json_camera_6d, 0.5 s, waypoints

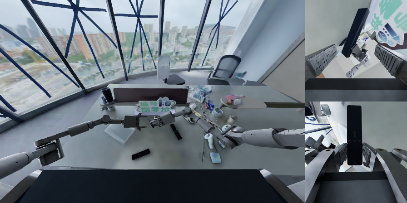R 3 203 782, -84 42 35, 53 78 33, 36. L -55 183 771, 89 11 43, 2 -98 21, 81. Base. Camera 811, 0 -73 -68
{"right": {"position": [0.003, 0.203, 0.782], "rotation": [0.142, -0.459, 0.877, 0.527, 0.785, 0.326], "gripper": 0.036}, "left": {"position": [-0.055, 0.183, 0.771], "rotation": [-0.448, 0.182, 0.875, 0.019, -0.977, 0.213], "gripper": 0.081}, "base": [0.000, 0.000, 0.000]}

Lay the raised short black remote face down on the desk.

{"right": {"position": [0.006, 0.195, 0.765], "rotation": [0.256, -0.179, 0.950, 0.310, 0.946, 0.095], "gripper": 0.000}, "left": {"position": [-0.046, 0.184, 0.773], "rotation": [-0.448, 0.182, 0.875, 0.019, -0.977, 0.213], "gripper": 0.081}, "base": [0.000, 0.000, -0.001]}
